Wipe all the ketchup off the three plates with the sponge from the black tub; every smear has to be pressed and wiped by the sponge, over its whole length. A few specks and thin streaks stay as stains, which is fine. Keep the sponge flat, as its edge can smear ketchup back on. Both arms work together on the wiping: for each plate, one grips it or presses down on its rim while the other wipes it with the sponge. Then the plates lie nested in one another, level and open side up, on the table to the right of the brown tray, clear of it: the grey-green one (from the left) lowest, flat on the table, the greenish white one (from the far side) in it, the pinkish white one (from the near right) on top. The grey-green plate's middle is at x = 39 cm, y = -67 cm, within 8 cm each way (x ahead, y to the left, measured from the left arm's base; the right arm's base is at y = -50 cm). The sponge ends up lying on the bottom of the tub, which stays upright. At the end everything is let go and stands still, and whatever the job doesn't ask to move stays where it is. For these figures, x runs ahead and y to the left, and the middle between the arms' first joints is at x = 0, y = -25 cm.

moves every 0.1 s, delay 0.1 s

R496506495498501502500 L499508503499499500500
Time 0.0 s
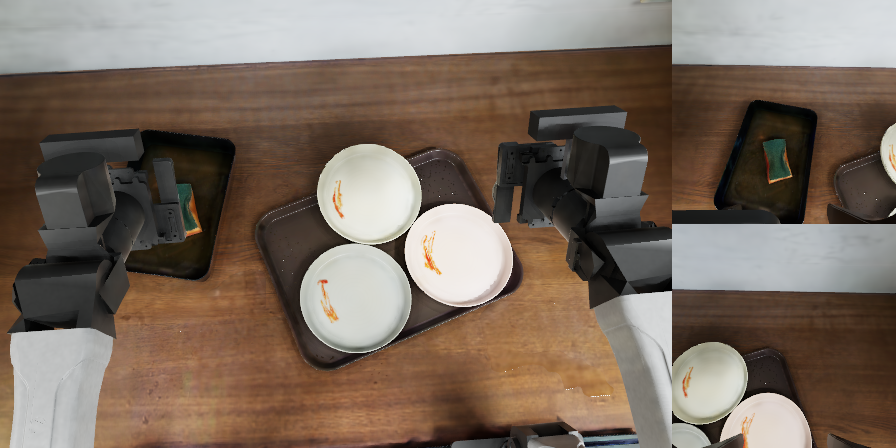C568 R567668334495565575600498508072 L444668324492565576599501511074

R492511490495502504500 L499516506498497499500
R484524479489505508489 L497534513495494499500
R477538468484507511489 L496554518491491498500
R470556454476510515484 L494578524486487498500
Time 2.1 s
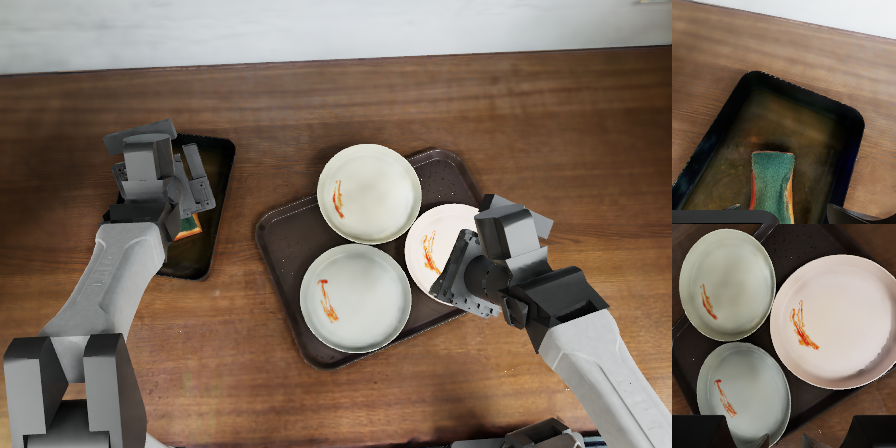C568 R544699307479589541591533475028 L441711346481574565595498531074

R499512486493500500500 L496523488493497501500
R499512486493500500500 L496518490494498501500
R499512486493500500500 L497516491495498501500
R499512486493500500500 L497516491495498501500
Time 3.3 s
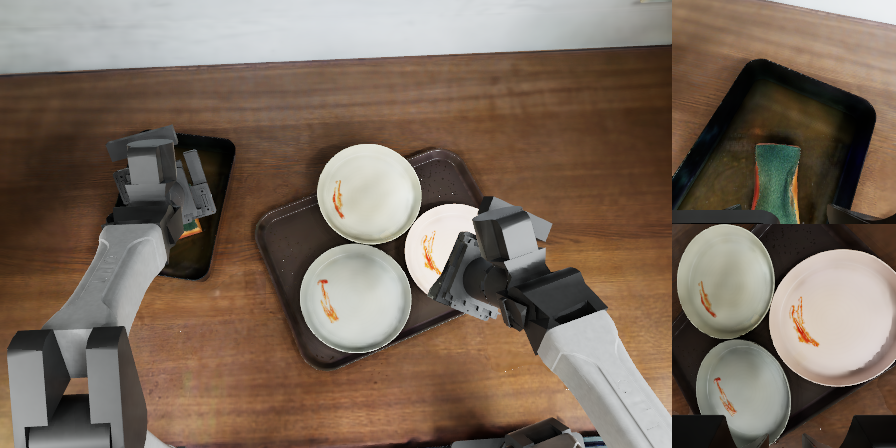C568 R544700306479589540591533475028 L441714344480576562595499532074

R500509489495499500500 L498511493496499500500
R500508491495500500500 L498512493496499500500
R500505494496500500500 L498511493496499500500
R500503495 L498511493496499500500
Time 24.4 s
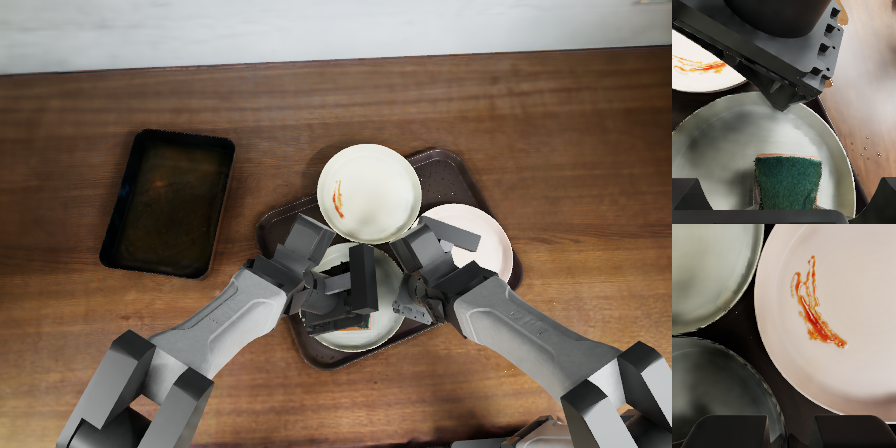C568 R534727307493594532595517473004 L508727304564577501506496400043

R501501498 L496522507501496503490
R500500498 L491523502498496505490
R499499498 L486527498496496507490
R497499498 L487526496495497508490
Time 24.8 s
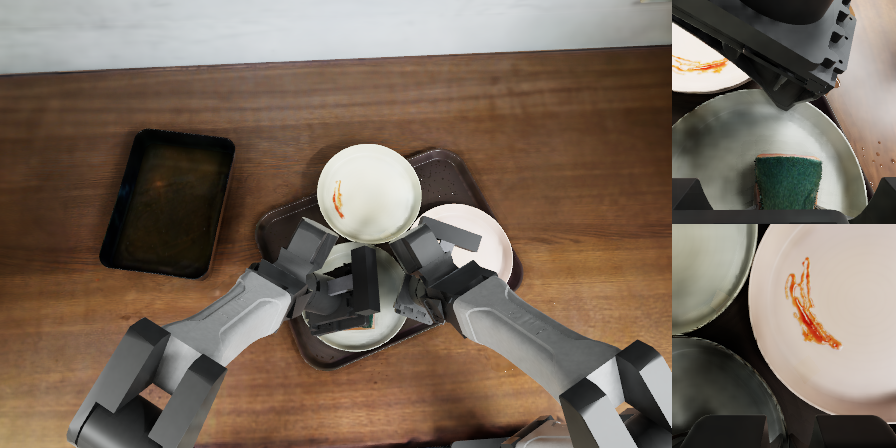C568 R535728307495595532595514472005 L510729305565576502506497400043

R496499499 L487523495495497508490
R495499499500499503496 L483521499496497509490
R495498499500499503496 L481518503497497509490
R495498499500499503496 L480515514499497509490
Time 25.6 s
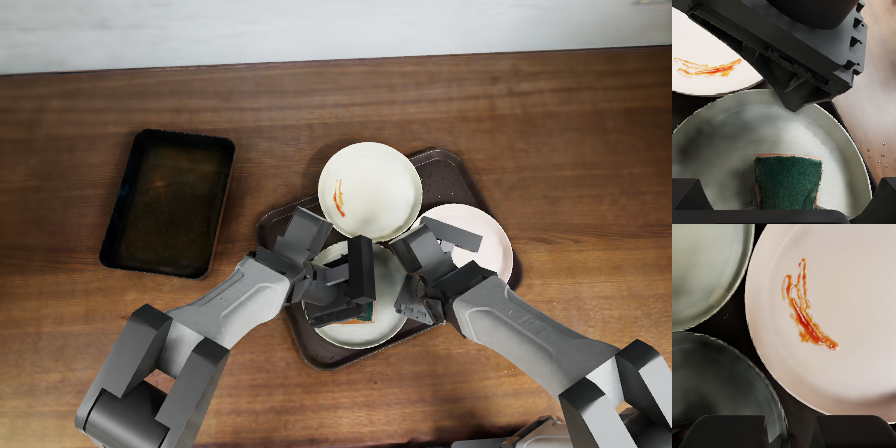C568 R535728307496595532595514472005 L510729309568573499505494400042

R496499498500498503495 L483507538504496510490
R496498498500498502495 L485508531503496510490
R496499498500498502495 L488508524502497509490
R496499498500498503495 L488507517501497509490
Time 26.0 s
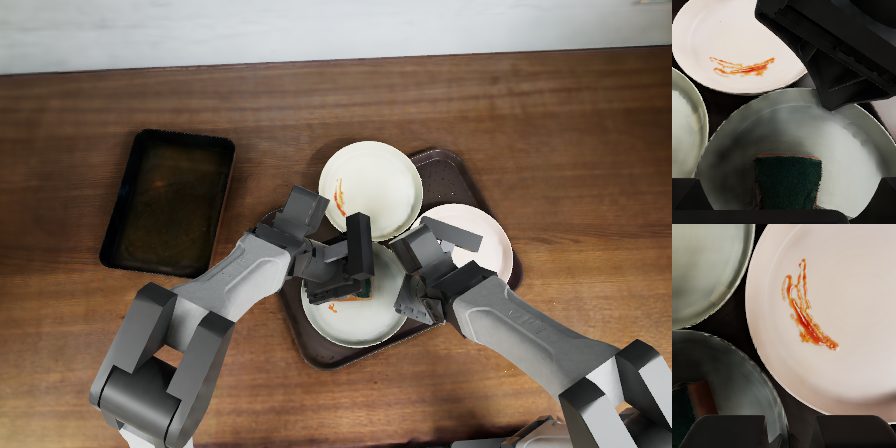C568 R535728307496595532595514471005 L509729318567574501506496400042

R496498498500498503495 L489507516501497508490
R496499498500498502495 L489507504501497507490
R496498498500498502495 L489507493500497507490
R496498498500498502495 L488507478498497507490
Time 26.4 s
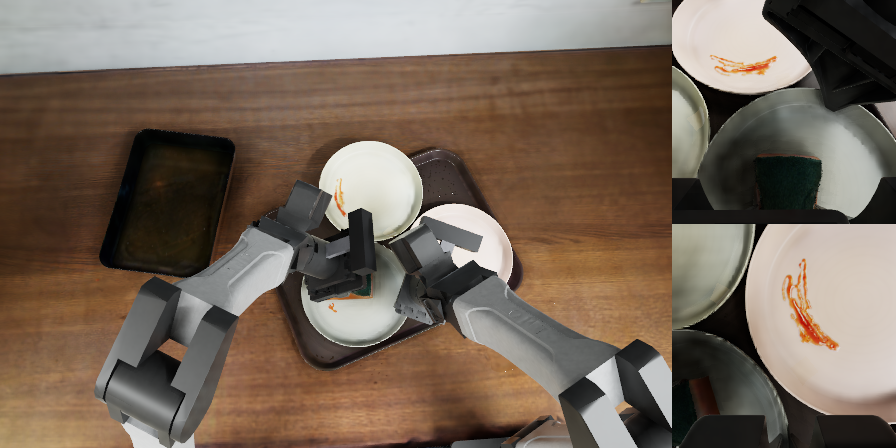C568 R535728307496595532595514471005 L509729318566575500506495400042

R496498498500498503495 L487507464496497507490
R496498498500498503495 L486507458495496508490
R496498500 L488507457494496508490
R496498501 L491508460493496508490
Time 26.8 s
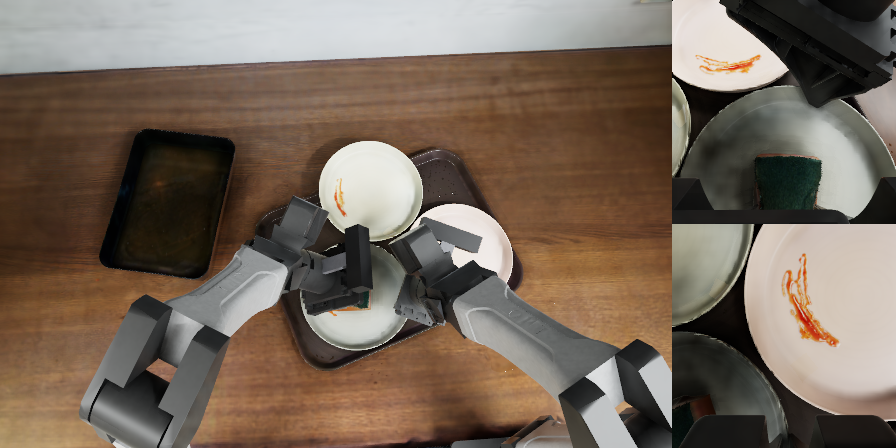C568 R535728306495595531595514472005 L508729312567575502505497400042

R496498501 L493508463494495507490
R496498501501499502495 L495507466494495507490
R496498502502499502495 L496507467493495507490
R496498503502499503495 L496507472492495507490
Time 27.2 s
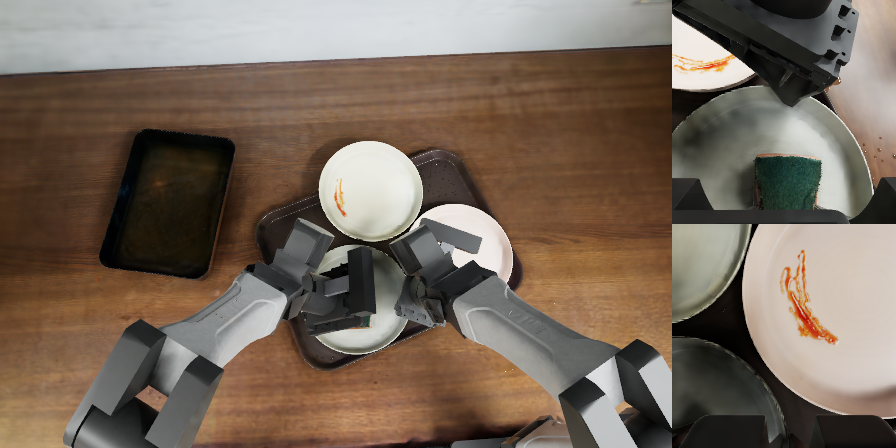C568 R535728306495595530595513472005 L509729305566575503506499400042

R496498503502499503495 L494508477492496507490
R496498503502499503495 L490508491494496507490
R496498503502499503495 L487507503496496507490
R496498503502499502495 L483507516498496507490
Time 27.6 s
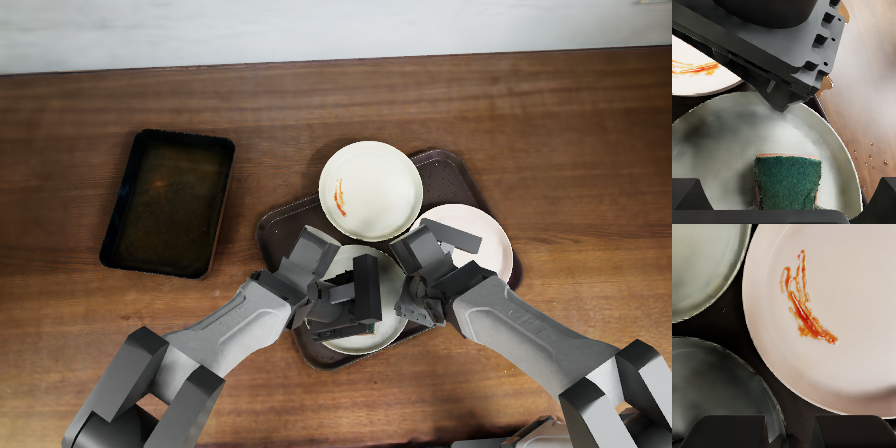C568 R535728306495595530595513472005 L510729303565576503506499400042

R496498503502499502495 L481507529500497507490
R496498504502499502495 L480506534501497507490
R496498503502499502495 L480507535502497507490
R496498503502499502495 L482507530501498508490
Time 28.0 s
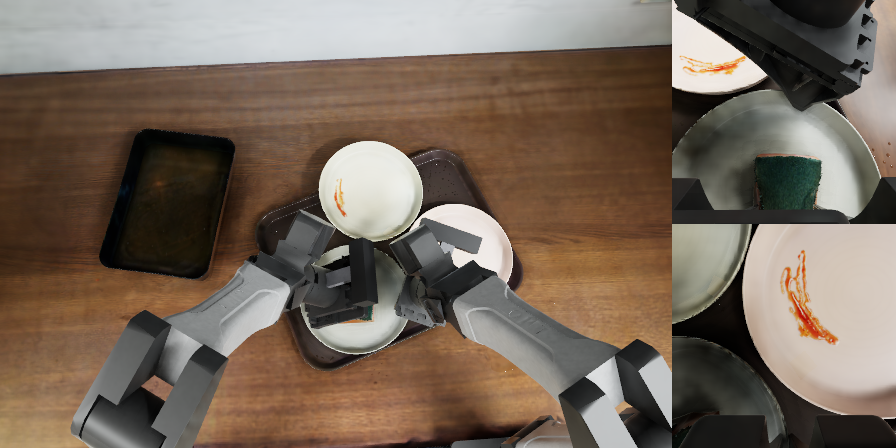C568 R535728306495595530595514472005 L509729309566575503507498400042

R496498503502499502495 L485507527499498507490
R496498503502499502495 L488506525499498507490
R497498503502499502495 L489507524500498507490
R497498503 L490506519501498507490
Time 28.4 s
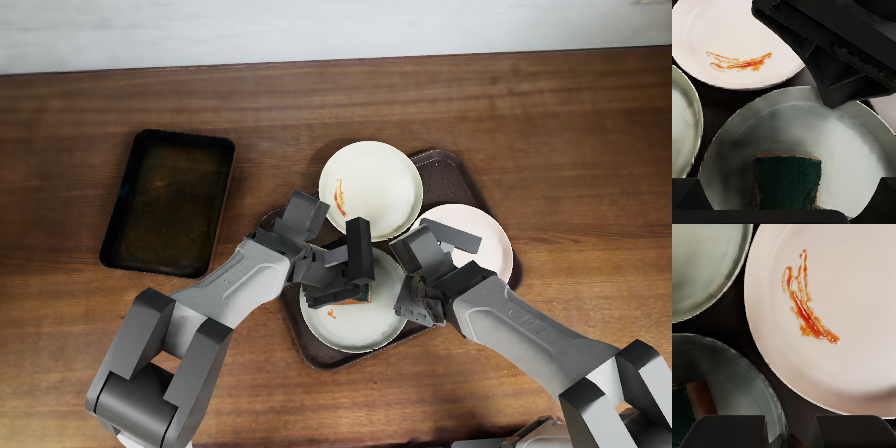C568 R535728306495595530595514472005 L508729316565576503508497400042

R498498502 L491505517501498506490
R499499502 L491505510501498506490
R499499502 L491505507501498506490
R499499502 L491505503501498505490
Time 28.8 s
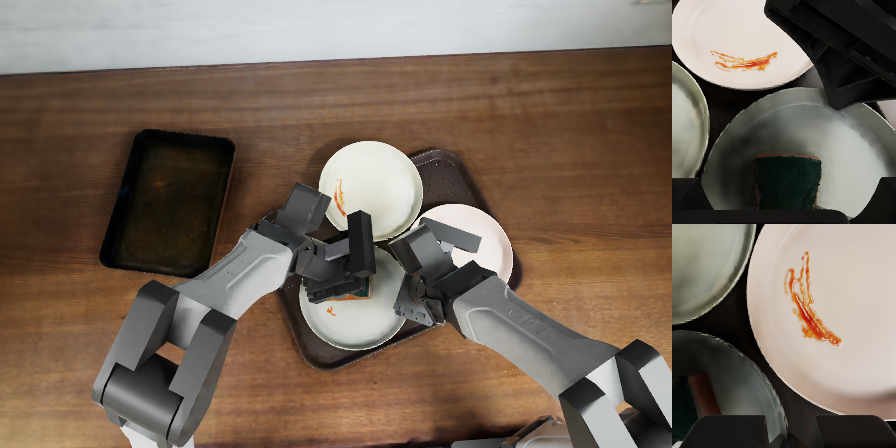C568 R534728306494595531595515472005 L508729318565576501507496400042

R499499502 L491506502500498505490
R499499502 L492507499500498505490
R499499502 L491507497499498505490
R499499501 L491508495499498506490
R499499501 L491508495499498506490
R499499501 L491508496499498506490
R499499501 L489507497499497506490
R499499501 L489507497499497506490
R499499501 L500500500500500500490
R499499501
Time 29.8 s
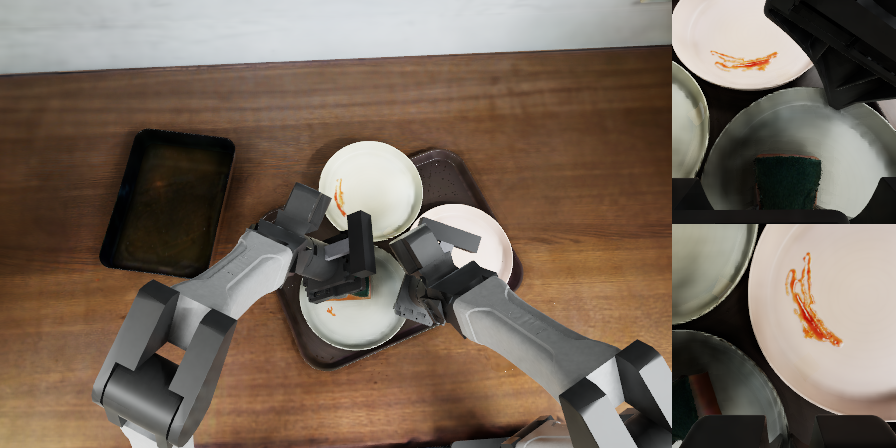C568 R534728306494595531595515473005 L508729318565576501507496400042

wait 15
L500491500501498501490
L501481501502497501490
L496459502503494502490
L491437502505491503490
L490429527508488503490
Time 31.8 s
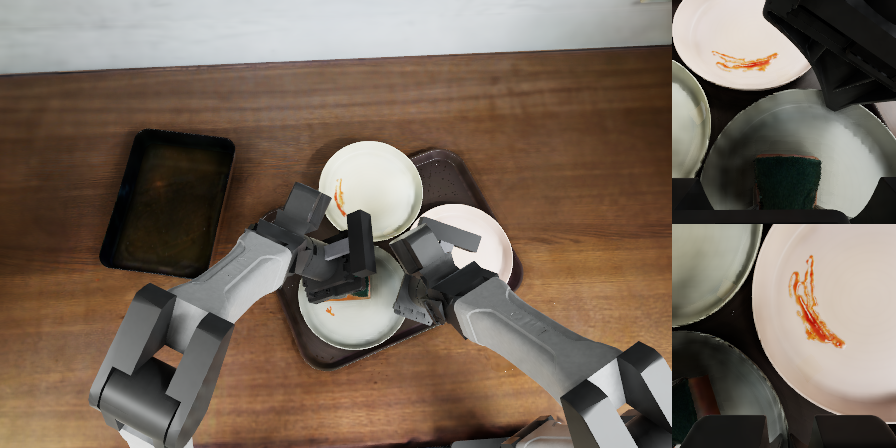C568 R534728307493594532595516473004 L508727317564577502509495401042

R501501498 L492429553510486503490
R501501498 L495442576511485503490
R502501498 L491459582507483505490
R501493499 L488479573502484506490
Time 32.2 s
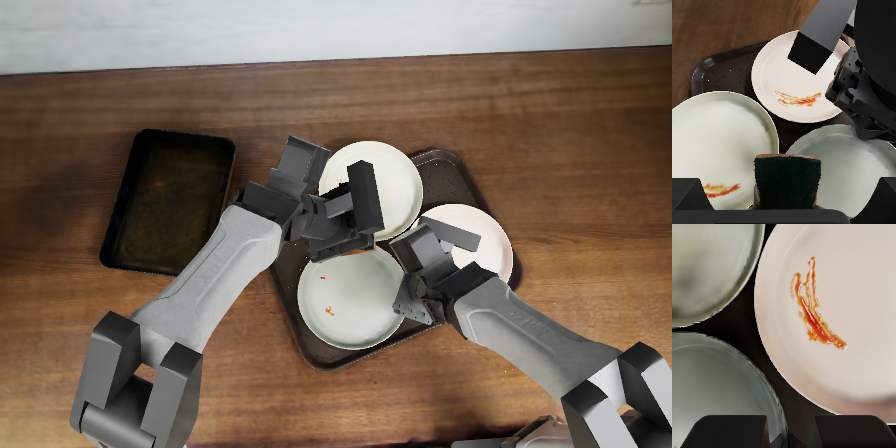C568 R534727307493594532595516473004 L509704334564574520519510402042

R499485499 L488489563499485507490
R497472500500500506496 L489490544498488506490
R495462500501501512496 L491488533499490505490
R495450500501501516500 L492491516498492503490
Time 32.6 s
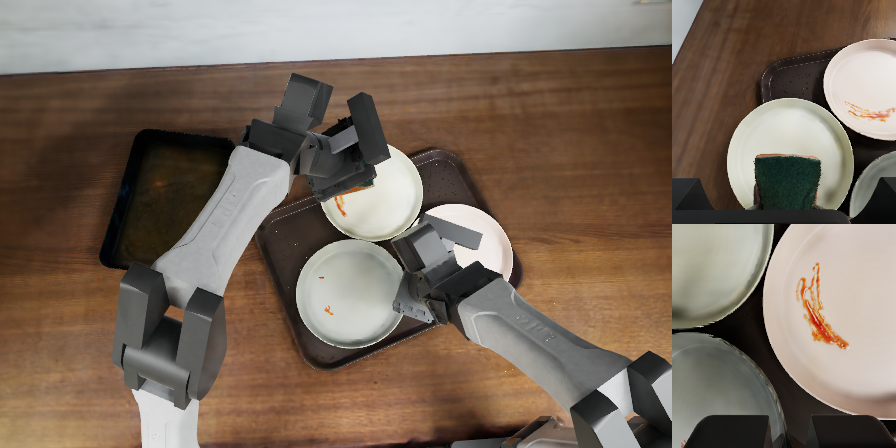C568 R533723308489593534594521474002 L508701355558576529529514405042

R497443500500501516500 L492495506498494503490
R519455505499501511500 L492499501497495502490
R541469509498501506498 L493499501497496502490
R562487509496502501498 L494498502498496502490
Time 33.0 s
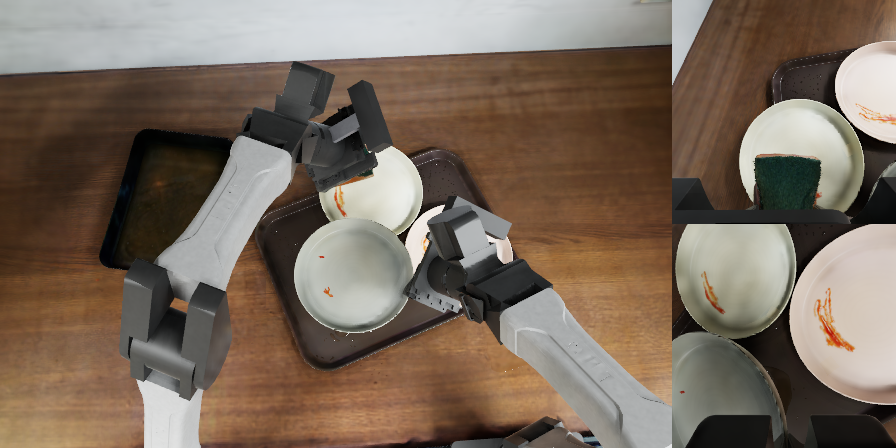C568 R535708311476588540588537472002 L507699357556577531531515406042

R567495506495500499498 L494497503499496501490
R564495506496497500498 L494496504499496501490
R562492510497496500498 L495496504499496501490
R561493513498496501498 L495496505499496501490
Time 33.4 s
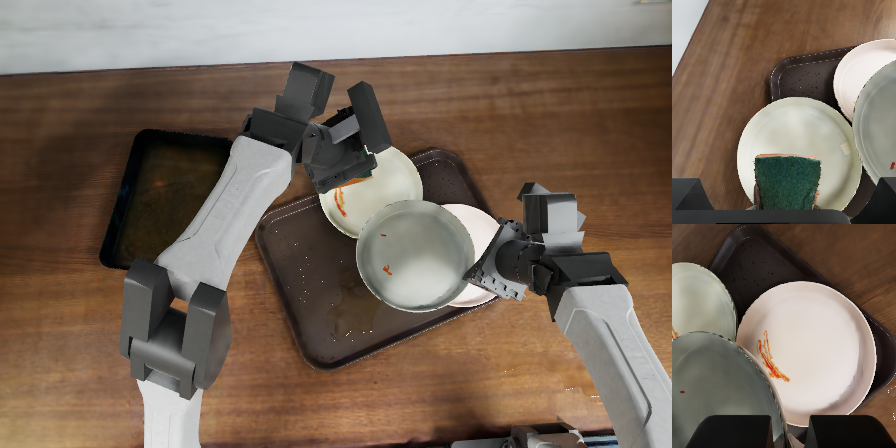C568 R559706316480589541585537462002 L507700357556577530531514406042

R561496513497496501498 L495496505500496501490
R561498511496496501498 L495496505500497501490
R561498511496496502498 L495495505500497501490
R561498512497496502498 L495495505500497501490
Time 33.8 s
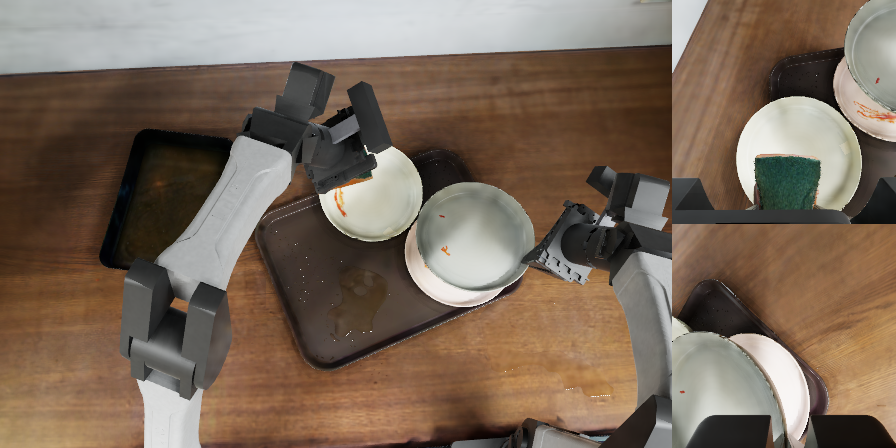C568 R582705323483589542584536459002 L507700357556578530532514406042

R561498512497497502498 L495495505500497501490
R560499512497497503498 L495496505500497501490
R560499512497498503498 L495496505500497501490
R560500512497499504498 L496496505500497501490
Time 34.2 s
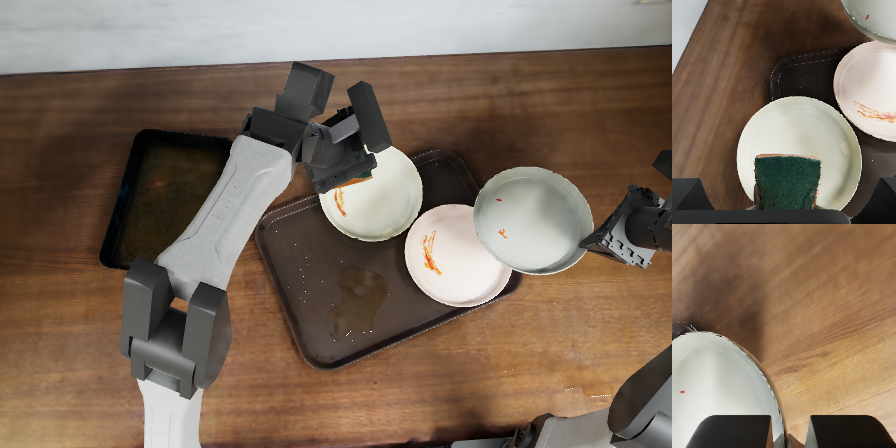C568 R605704329485589544583535457002 L507700357556578530532514406042

R560500511496500504498 L496497504500497501490
R558504510496500505498 L497502498
R556508509496501505498 L498507492
R538524503495500506498 L499515483
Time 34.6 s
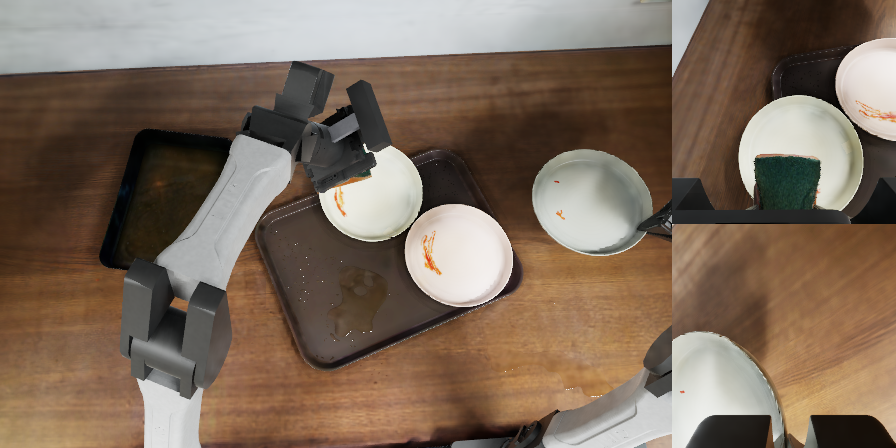C568 R629703336488588546582535454002 L506701357555578530532513406042

R522539498495499507498 L501515477
R503542494494498507498 L503500483506498498490
R499539496496498506498 L508484493510498496490
R497527499498498504498 L511472506513499495490
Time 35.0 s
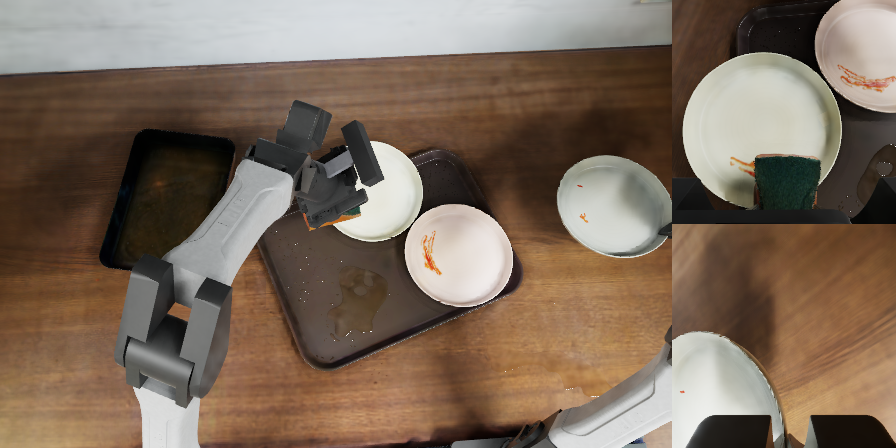C568 R638711336487589543580535452002 L503715346551584522533504406042

R498519500499498503498 L509470511513498495490
R498514501499499503498 L507473511511498496490
R498513501499499503498 L505477508508498497490
R497514500499499503498 L504478506507499497490
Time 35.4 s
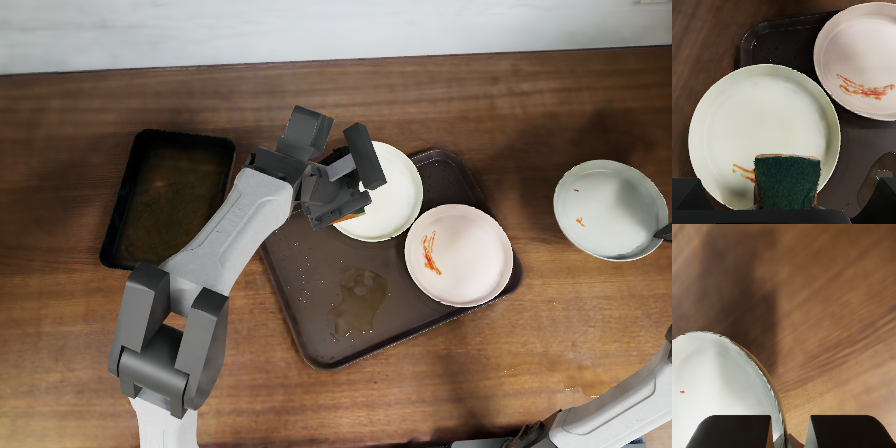C568 R638713336486589543581535452002 L504713347553581526533508406042

R497514499499499504498 L504479505507499497490
R496514499498499504498 L504479506507499498490
R496513499498499504498 L504479506507499498490
R496513499498499504498 L504479505507499498490
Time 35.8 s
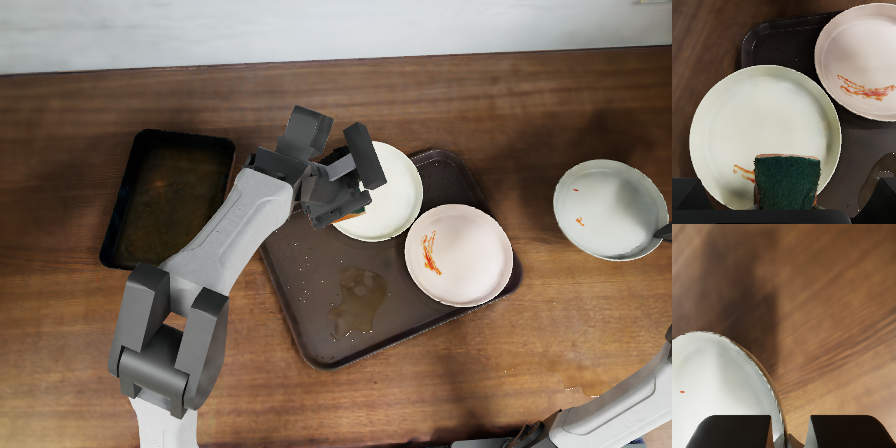C568 R638713336486589543581535453002 L505713347553581526533509406042

R497513499498499504498 L504479505507499498490
R497513499498499504498 L504479505507499498490
R496513499498499504498 L504479505507499498490
R496513499498499504498 L504479505507499498490
R496513499498499504498 L504480505506499498490
R496513499498499504498 L503486504504499498490
R496513499498499504498 L502494502
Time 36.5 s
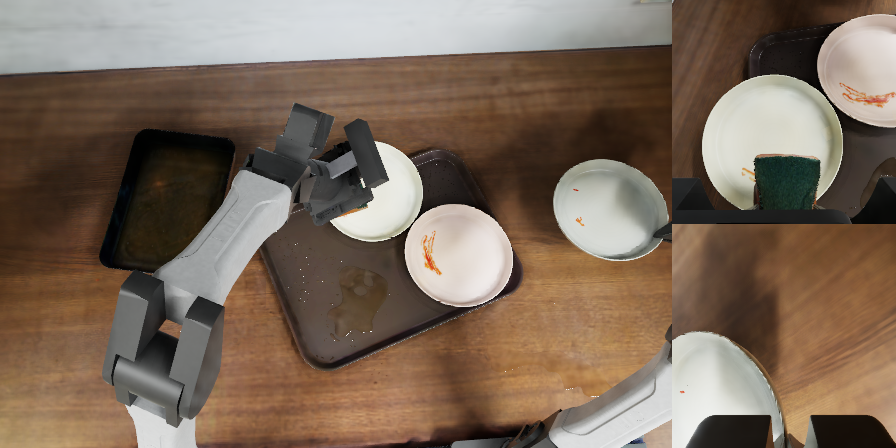C568 R638714336486589543581536453002 L505708348554579531534513407041

R497512499498499503498
R498507499
R499502499
hold
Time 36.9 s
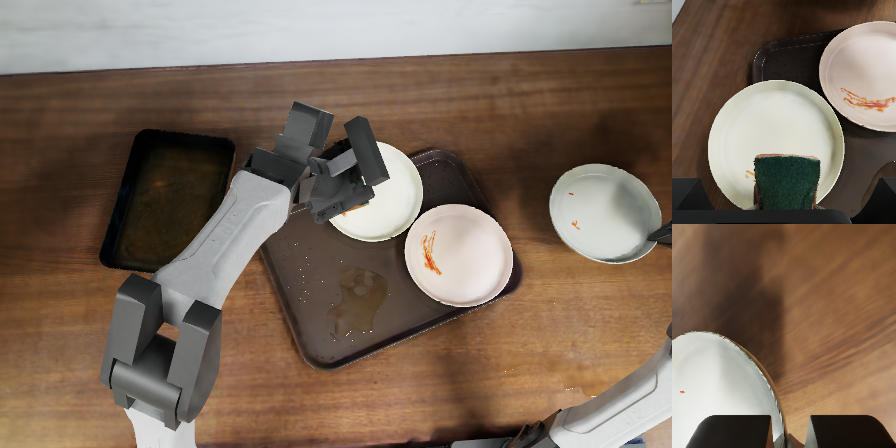C568 R638717336483589542580537453002 L506707348554578532535514407041

hold
R501506501
R503513503
R504520503
R505524503
R503522502
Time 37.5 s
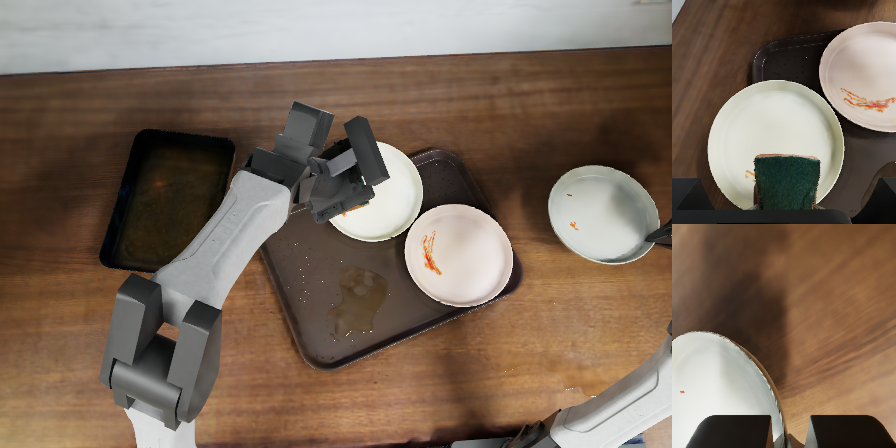C568 R638720337483589541580537453002 L506707348554578532535514407041

R503520502
R502513502
R503507502
R502503502
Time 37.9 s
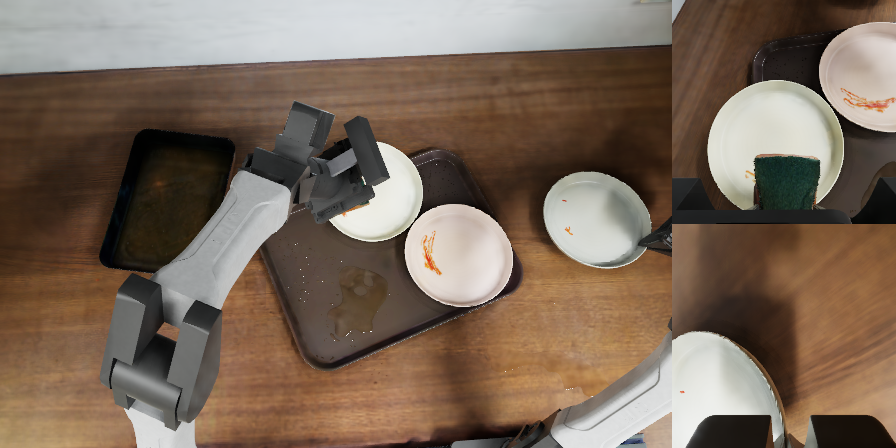C568 R638725337482589541580537453002 L506707348554578532535514407041

R502502501
R501502501500500500518
R501502500500500500518
R501502500500500500517
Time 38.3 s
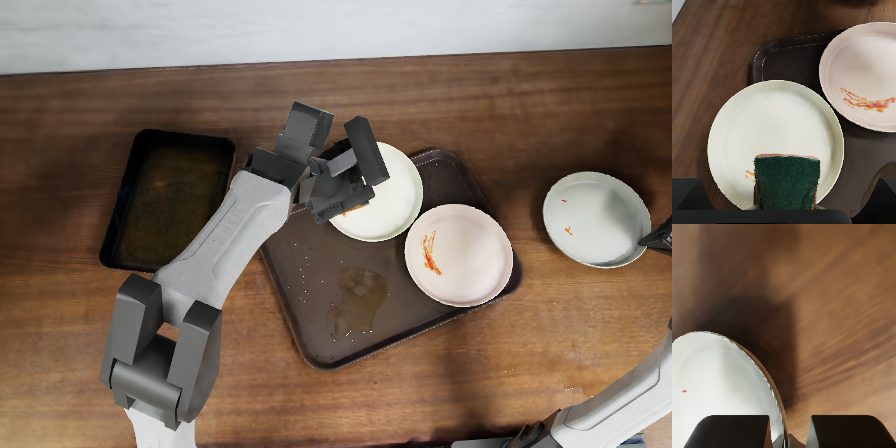C568 R638726337483589542580537453012 L506707348554578532535514407041

R501502500
R502503499
R502503499
R502503499
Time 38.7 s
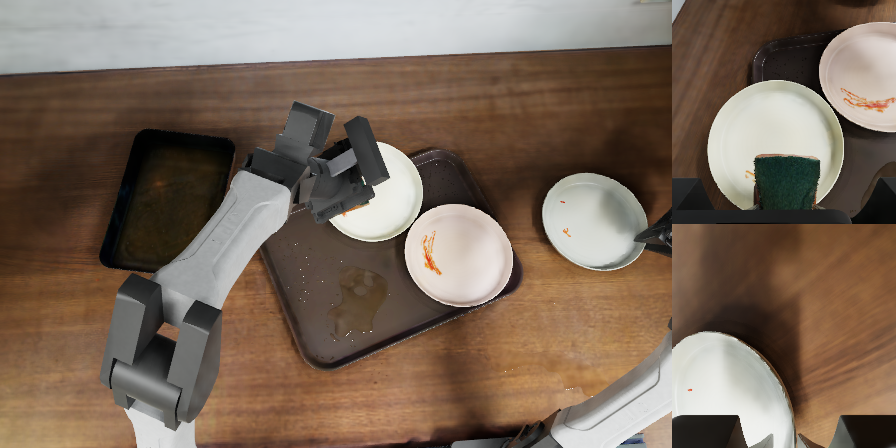C568 R638725337482589542580538454020 L506707348554578532535514407041

R502503499
R502503499
R502503499
R505495497
R508486496
R512466493
R515447490
R487450495500495499504
R454461500499490500500
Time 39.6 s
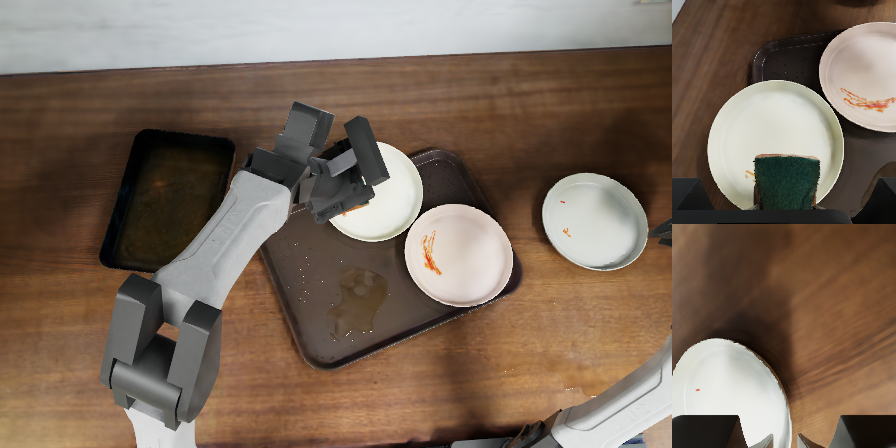C568 R643718338485588544581537454020 L506707348554578532535514407041

R423475504498485502506
R409478512500482501500
R412479516502483500505
R422480519505486498500
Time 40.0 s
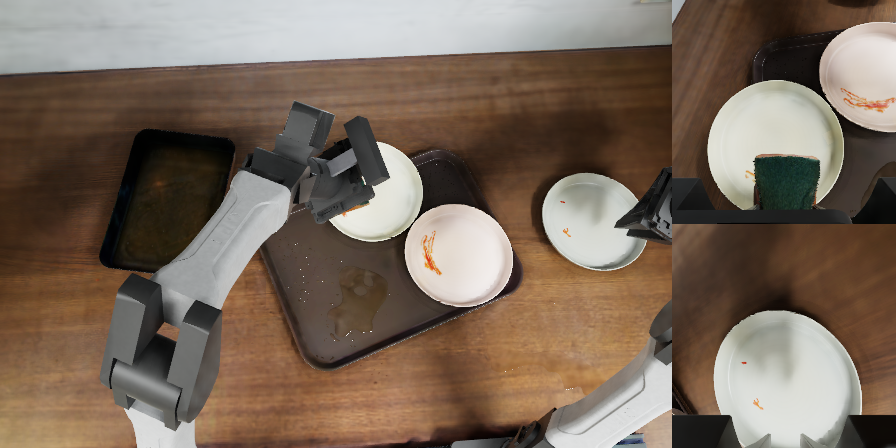C568 R621715340475589538587538468025 L506707348554578532535514407041

R430480523507489497505
R431481525508489496500
R429481526508489496506
R429482526508489496500
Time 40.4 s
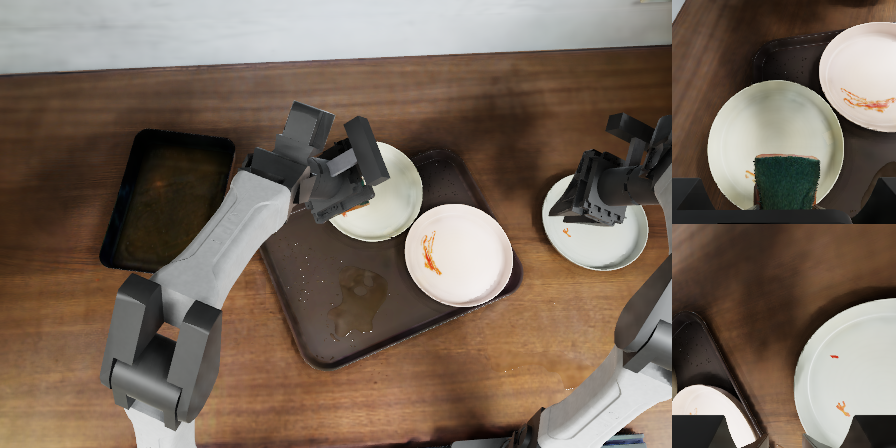C568 R595714345468588534591539485029 L506707348554578532535514407041

R430482525508490496505
R432483524507491496500
R433483524507491496505
R433483526507491496500
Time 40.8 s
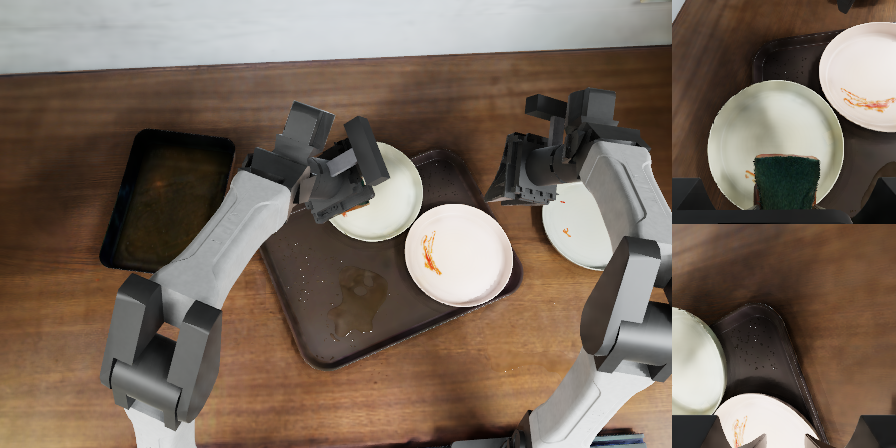C568 R568713351462587530592539504033 L506707348554578532535514407041

R444494528508493496500
R453509527507495496500
R476521518503499496500
R493524513502503496500
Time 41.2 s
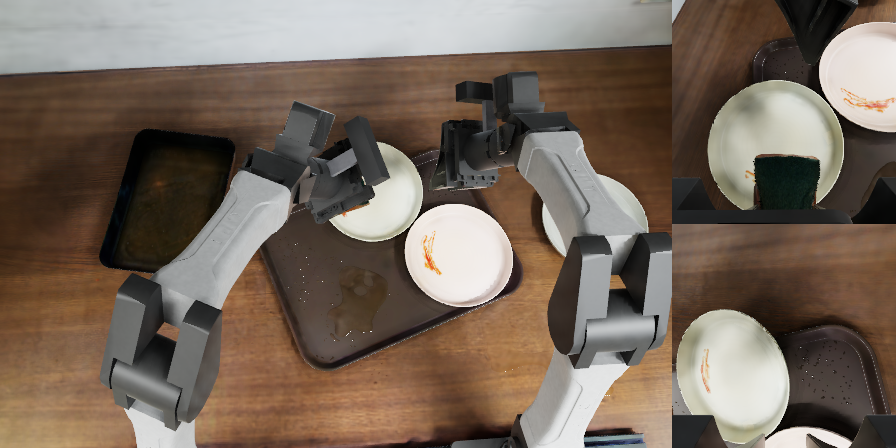C568 R547713356458586529591538519035 L506707348554578532535514407041

R504512512503505497500
R506503510504505497500
R506500507502504497500
R506501504501504497500
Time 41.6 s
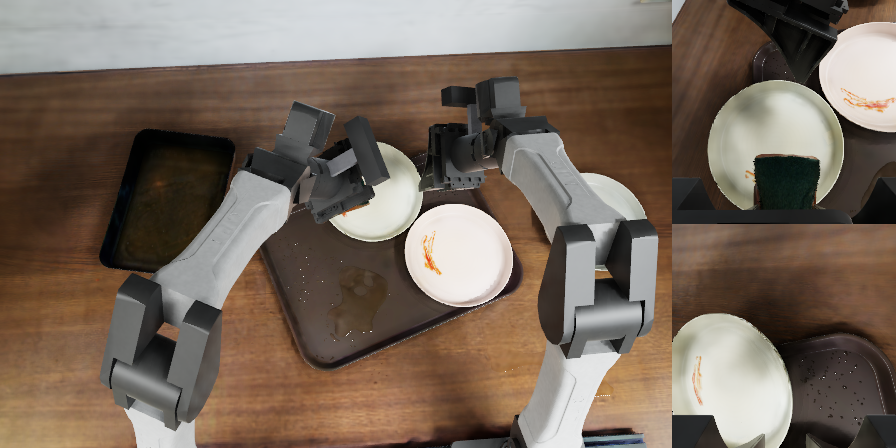C568 R545717358458586531591537520035 L506707348554578532535514407041

R506501503500504497500
R506501502500504497500
R506501502500504497500
R506501502500504497500
R506501502500504498500
R506501502500504498500
R505501502500503498500
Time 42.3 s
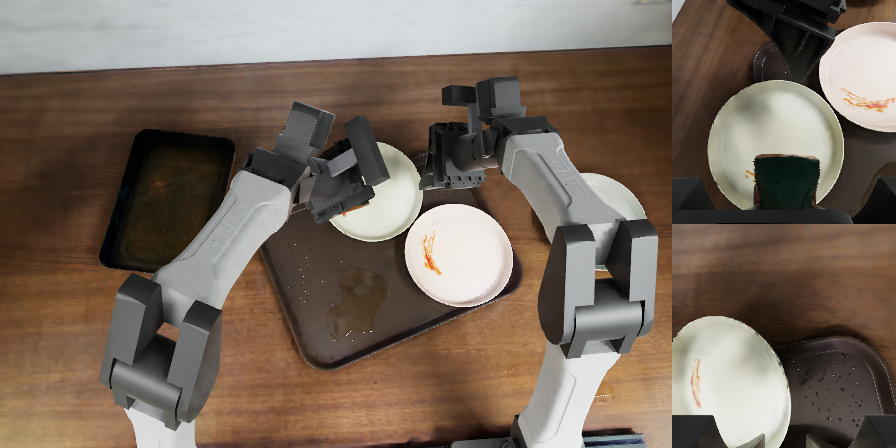C568 R545717359459586532591536519035 L506707348554578532535514407041

R505501501500503498500
R505501501500503498500
R505501501500503498500
R505501500500502498500
R505501500
R505501500
R505501500
R505501500
R505501500
R505501500
R504501500
R503500499
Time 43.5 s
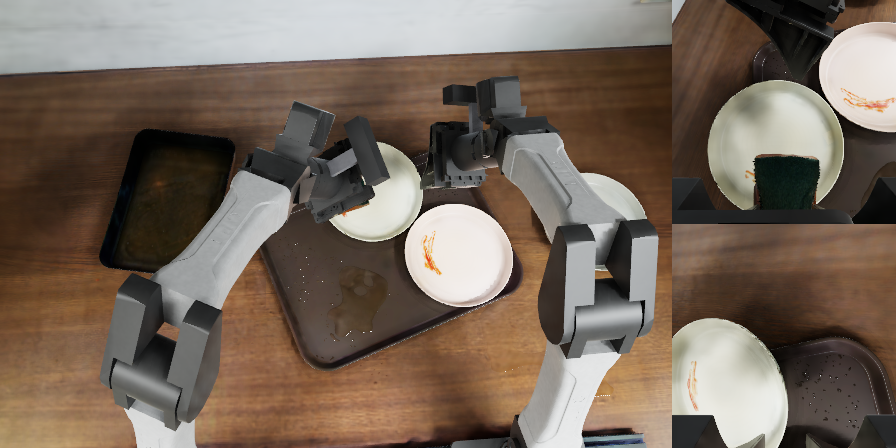C568 R546718359461586532592535519035 L506707348554578532535514407041

hold
hold
R500498501
R500497501
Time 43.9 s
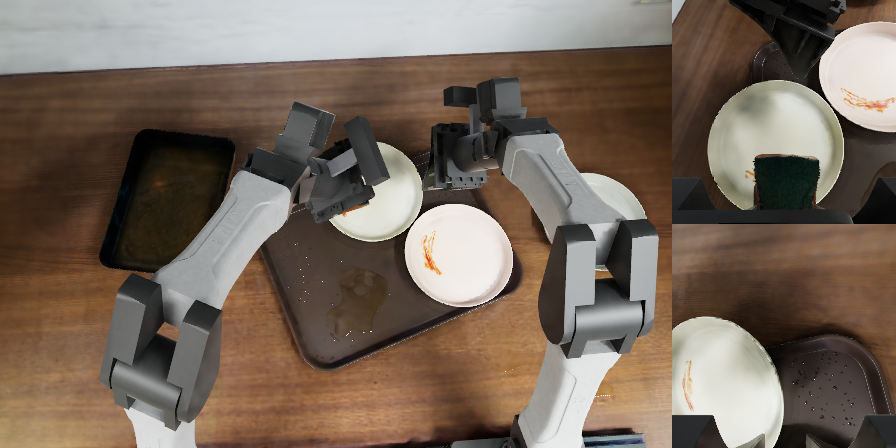C568 R547718359462587532592534518035 L506707348554578532535513407041

R499500503
R498502505
R497504506
R497504506
R496505507
R495505509
R494505511
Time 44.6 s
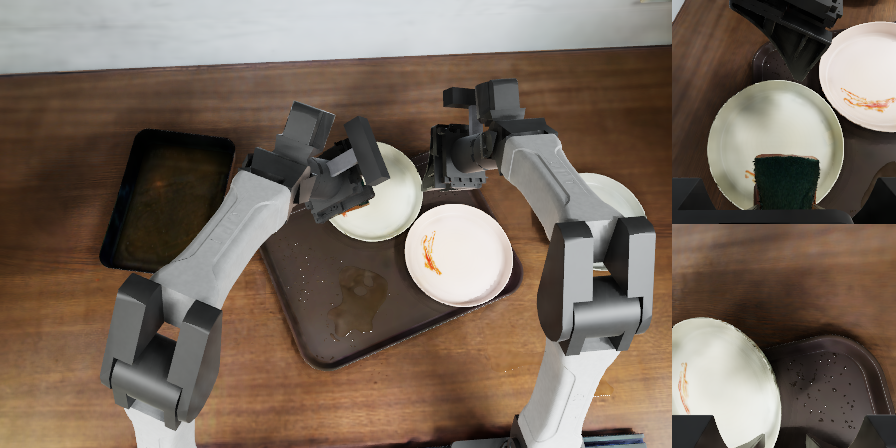C568 R547720359462587532592534517035 L506707348554578532535513407041

R494502511
R494500511
R493499512503500501500
R493499512503500501500
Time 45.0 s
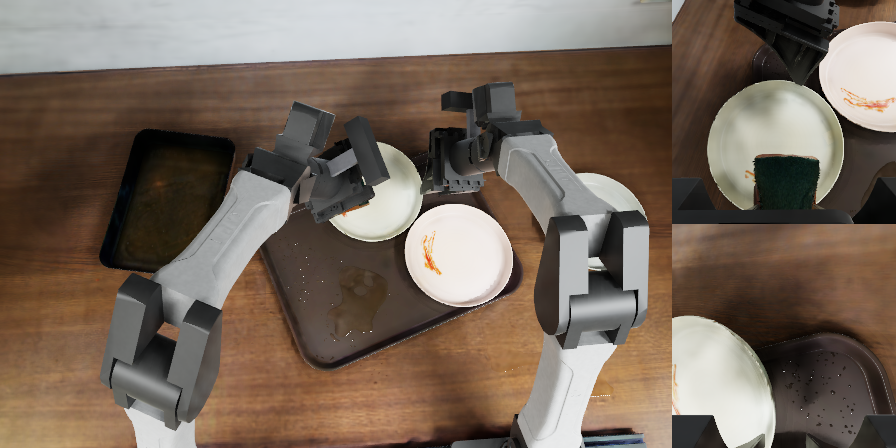C568 R547723359462588530593534516035 L506707348554578532535513407041

R492502511
R492503510
R491502510503499501500
R490502509503499500500
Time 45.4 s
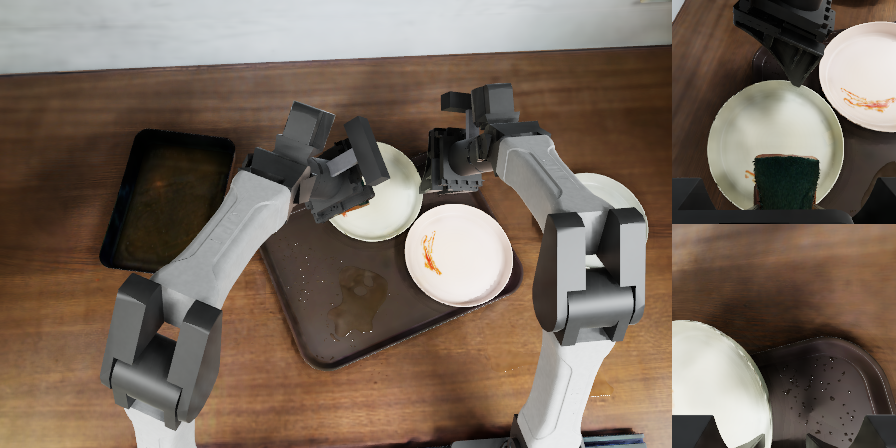C568 R547725360463587531593535515035 L506707348554578532535513407040

R488503508503499500500
R488505506
R487507504
R487508502
